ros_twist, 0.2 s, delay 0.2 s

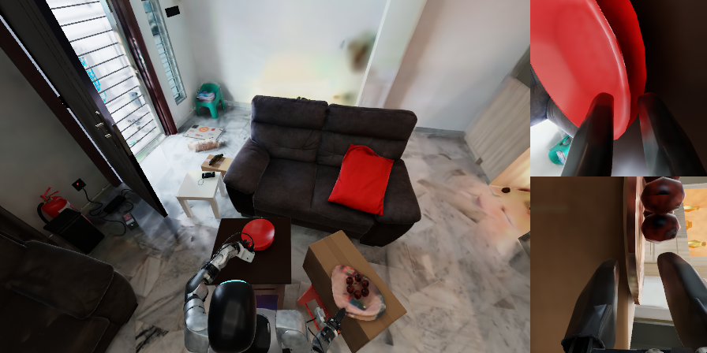R 83 -401 726, 63 -77 -11, 7 -9 99, 28. L 394 5 803, 52 -45 -72, -55 47 -69, 18. Camera -117 -65 1808, 70 -4 -71, -8 -100 -2

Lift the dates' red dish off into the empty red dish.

right_twist: {linear: {x: -0.044, y: 0.054, z: 0.006}, angular: {x: 0.03, y: 0.00, z: 0.14}}
right_gripper: {position: 0.029}
left_twist: {linear: {x: -0.036, y: 0.040, z: 0.051}, angular: {x: 0.00, y: 0.00, z: 0.01}}
left_gripper: {position: 0.020}
